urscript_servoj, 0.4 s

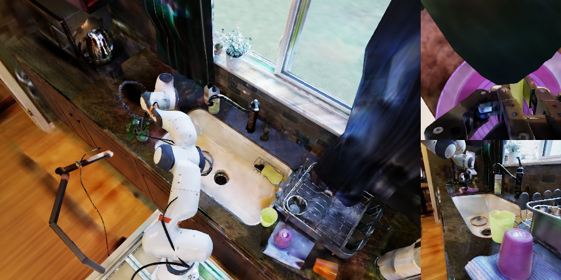R joints 34 70 36 -49 -23 118 80, 473 673 26, -13 23 -96, 41 90 15, 21. Camera -128 -277 1429, 40 36 -84, 67 -74 0
servoj([0.5934, 1.2147, 0.6352, -0.8597, -0.4002, 2.0606, 1.3947])
rq_move(194)

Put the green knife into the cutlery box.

servoj([0.5091, 1.0396, 0.6778, -0.9585, -0.3684, 1.9636, 1.3958])
rq_move(255)
